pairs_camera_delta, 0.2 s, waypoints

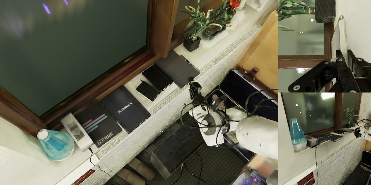R 269 -63 1085, -22 -87 44, 1 45 89, 13. Camera 944, 0 -46 -89

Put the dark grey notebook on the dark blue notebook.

position x=+0 y=-2 z=-16 rotation rx=-0.3 ry=+0.1 rz=+0.6 grip=-13
